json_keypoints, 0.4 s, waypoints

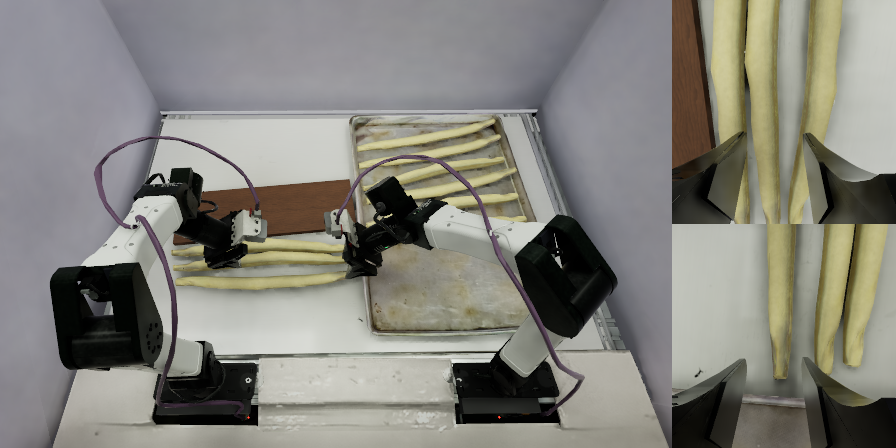R 232 14 81, -13 76 -64, 99 10 -8, 45. L 258 252 91, 7 -58 -81, -99 -10 -2, 46. Camera -109 45 859, 50 -1 -87, -1 -100 1
{"right": {"points": [248.1, -77.4, 157.3, 200.1, 10.6, 83.7, 264.8, 17.3, 78.4]}, "left": {"points": [249.0, 321.2, 188.6, 225.0, 248.7, 90.2, 290.9, 255.5, 91.4]}}

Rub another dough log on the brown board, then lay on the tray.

{"right": {"points": [238.1, -30.6, 157.6, 200.2, 66.9, 90.3, 265.9, 69.3, 88.9]}, "left": {"points": [229.5, 366.2, 180.0, 194.3, 292.8, 85.8, 260.8, 293.2, 84.1]}}
